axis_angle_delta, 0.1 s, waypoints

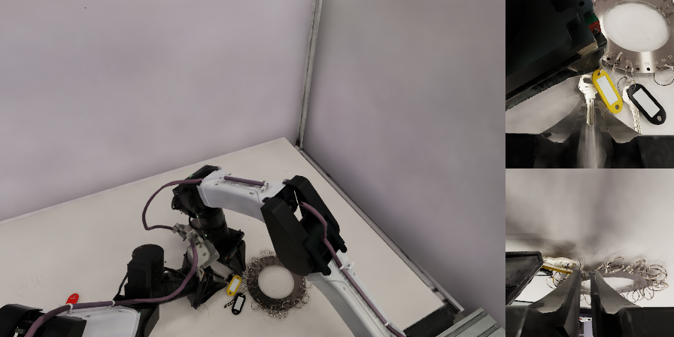R 359 -155 26, -17 -11 -98, 55 -84 0, 11. L 347 -108 27, 9 -94 -33, -99 -10 2, 6. Camera -33 0 714, 67 -33 -66, -44 -90 0

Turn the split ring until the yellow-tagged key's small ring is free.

right position: -0.4 -0.1 0.0; rotation: 0.51 -0.66 0.55 0.5; gripper: 0.2
left position: 0.1 0.1 0.0; rotation: 0.32 -0.62 -0.71 0.3; gripper: 0.0
